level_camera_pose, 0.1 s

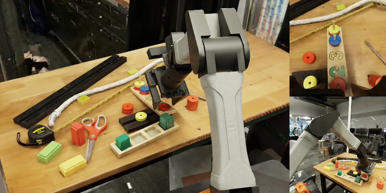R 60 622 862, -28 80 53, 92 5 40, 63. Camera 669, 0 57 83, 100 0 0
R515656466472580553592505540063

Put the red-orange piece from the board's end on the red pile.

R515655466473580554592504540062
